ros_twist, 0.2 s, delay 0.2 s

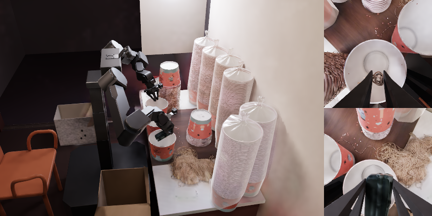R 301 -275 194, 41 19 -89, 46 -89 2, 52. L 269 103 175, 32 -33 -89, -71 -70 1, 21. Camera 80 -1607 1277, 11 82 -56, 99 -13 0

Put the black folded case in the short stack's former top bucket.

right_twist: {linear: {x: -0.004, y: 0.012, z: 0.000}, angular: {x: -0.03, y: 0.01, z: 0.01}}
right_gripper: {position: 0.041}
left_twist: {linear: {x: 0.004, y: -0.014, z: -0.001}, angular: {x: -0.01, y: 0.00, z: 0.00}}
left_gripper: {position: 0.009}
